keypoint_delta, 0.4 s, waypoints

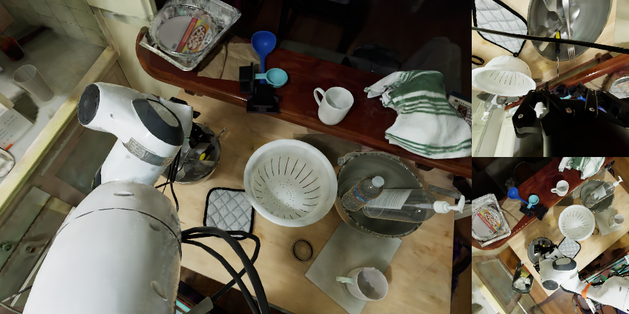R -85 645 397, 44 82 37, -52 -11 85, 70. Camera 897, 0 90 43, 100 0 0

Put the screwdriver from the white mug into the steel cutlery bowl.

R500499502497501505502501497
